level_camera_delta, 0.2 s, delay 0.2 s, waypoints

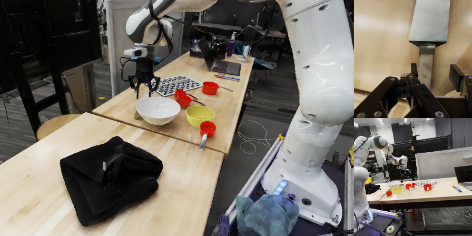R -115 416 830, -1 97 -25, 100 -1 -4, 50. Camera 469, 4 53 85, 100 -8 0

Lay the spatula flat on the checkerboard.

R493521503500500500501
